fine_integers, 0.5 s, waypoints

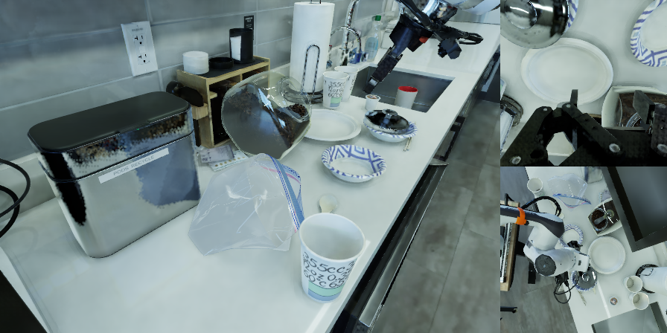R 585 -38 175, 35 23 -91, -56 83 -1, 70. Camera 77 558 410, 74 -38 -55, -45 -89 0
58494,-3783,17454,-7995,26073,1648,6977

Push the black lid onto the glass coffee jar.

60157,-12410,15273,-8494,28979,509,8170
